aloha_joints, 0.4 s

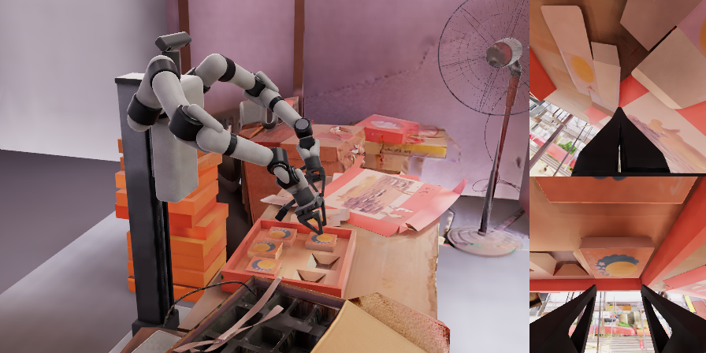R joints -60 38 -74 -85 -77 -24 -36, 539 -129 92, 52 4 -86, -8 100 1, 61. L joints -38 63 -55 -104 -64 -27 -28, 457 191 67, 38 -29 -88, -19 91 -38, 0. Camera 906 -1661 824, -32 88 -34, 94 34 0
[-0.658, 1.101, -0.957, -1.808, -1.114, -0.469, -0.495, 0.00, -1.047, 0.661, -1.292, -1.477, -1.350, -0.426, -0.621, 0.67]

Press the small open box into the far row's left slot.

[-0.658, 1.101, -0.957, -1.808, -1.114, -0.469, -0.495, 0.00, -1.012, 0.642, -1.297, -1.444, -1.388, -0.407, -0.602, 0.67]
